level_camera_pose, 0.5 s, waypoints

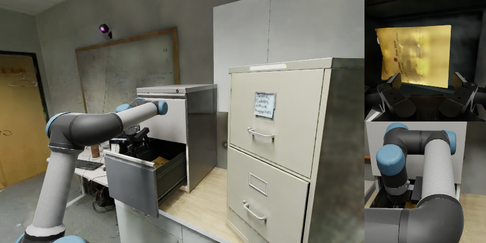R -251 416 1028, 19 94 30, -50 35 -79, 85. Camera 739, -1 23 97, 100 4 0
R437604507519594530450535421085

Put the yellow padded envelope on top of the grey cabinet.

R439630508516596525448529420085
